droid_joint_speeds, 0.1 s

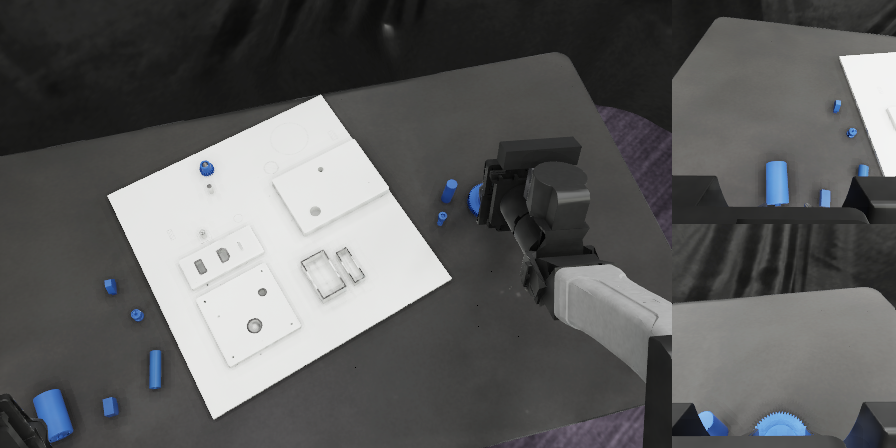R joints -12 105 51 25 0 0, 464 -349 43, 86 -18 -48, -21 -98 0, 40. L joints 11 61 44 -23 2 2, 297 303 133, 76 11 -64, 14 -99 0, 32. Camera 159 -2 780, 40 -13 -91, -29 -96 1

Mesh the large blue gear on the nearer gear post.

[0.01, 0.01, -0.03, 0.04, 0.01, 0.00, 0.46, 0.00, 0.00, 0.00, 0.00, 0.00, 0.00, 0.57]
